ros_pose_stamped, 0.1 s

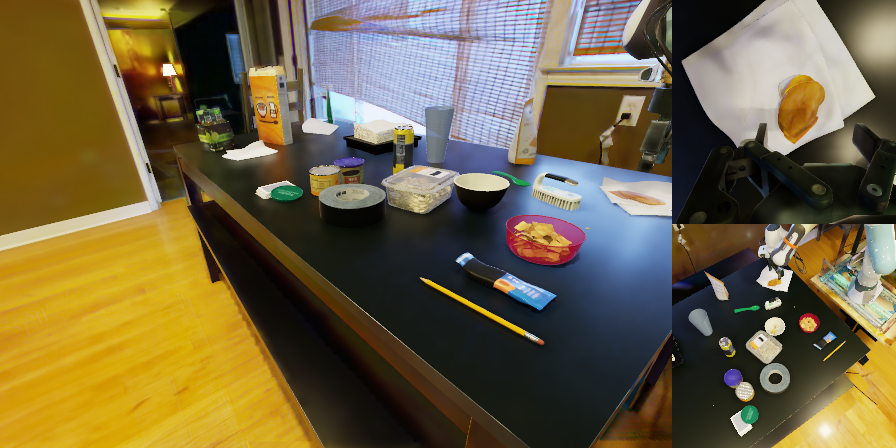R 290 -442 79, 0 1 -100, 4 100 1, 88. Camera 170 510 324, 72 -54 -45, -62 -78 -6
pose: {position: {x: 0.2898, y: -0.4417, z: 0.0792}, orientation: {x: -0.021, y: -1.000, z: -0.005, w: 0.001}}
gripper: {position: 0.0878}

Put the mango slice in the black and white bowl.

pose: {position: {x: 0.2909, y: -0.4447, z: 0.0772}, orientation: {x: -0.020, y: -1.000, z: -0.002, w: -0.002}}
gripper: {position: 0.0876}
